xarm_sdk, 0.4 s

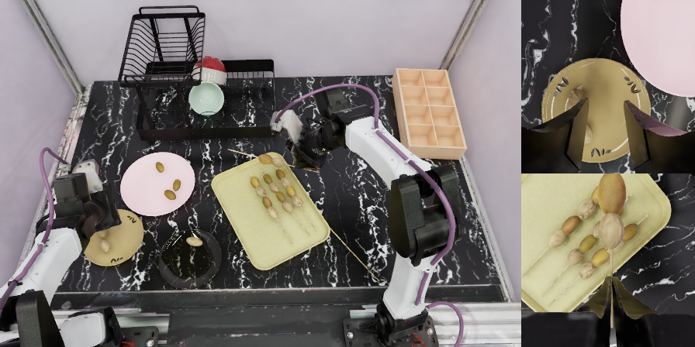R 385 -128 132, 19 60 -77, 96 -29 1, 2. L 290 343 79, 66 9 -74, 21 -98 6, 37. Camera -151 -25 956, 53 -1 -85, -4 -100 -1
right.set_servo_cartesian([384.6, -128.0, 131.9, 179.1, -39.2, 73.5])
right.set_gripper_position(16)
left.set_servo_cartesian([289.9, 342.5, 79.1, 175.3, -41.7, 15.2])
left.set_gripper_position(359)

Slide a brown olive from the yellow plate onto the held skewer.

right.set_gripper_position(0)
left.set_servo_cartesian([275.2, 365.6, 66.0, 178.7, -40.0, 20.1])
left.set_gripper_position(367)
